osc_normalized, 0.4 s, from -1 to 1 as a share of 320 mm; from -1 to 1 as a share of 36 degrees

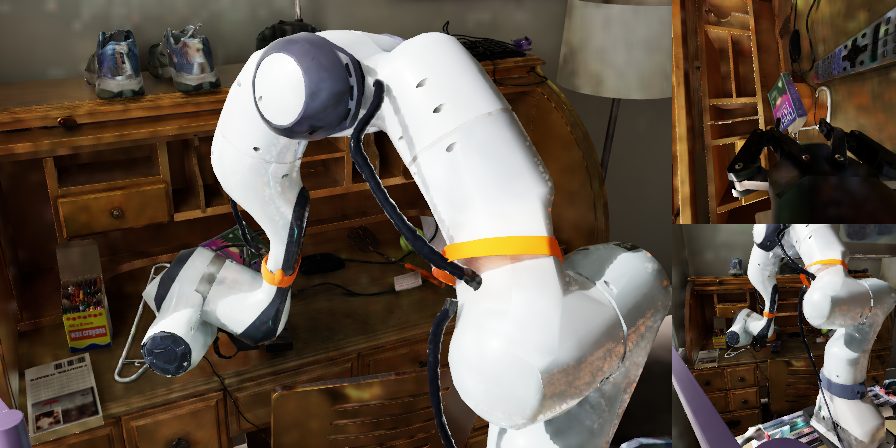R 701 21 94, 77 -58 -26, -19 17 -97, 66. Camera -272 450 715, 73 -53 -43, -58 -81 0

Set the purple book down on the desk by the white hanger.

[0.001, 0.000, 0.000, -0.001, 0.006, 0.003, -0.56]
